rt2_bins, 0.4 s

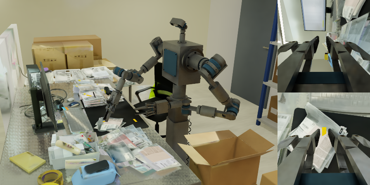R 577 -39 46, 45 6 -89, 13 -99 0, 26. L 416 185 176, 99 -7 -7, -7 1 -100, 24. Camera 953 1672 886, -33 -88 -34, -94 35 0

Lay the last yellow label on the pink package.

0 117 129 143 133 135 118 179 128 128 128 128 128 128 186
